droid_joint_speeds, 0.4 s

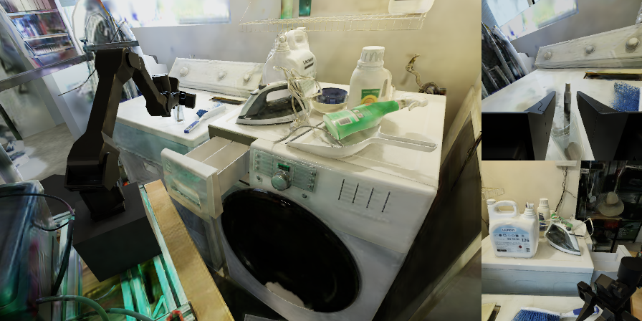R joints 58 144 83 54 -2 14, 331 553 50, 49 87 -12, 83 -50 -25, 26. Camera 97 -487 358, 37 75 -55, 87 -49 -7

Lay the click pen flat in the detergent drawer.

[0.00, 0.09, 0.10, 0.02, 0.01, 0.00, 0.69]
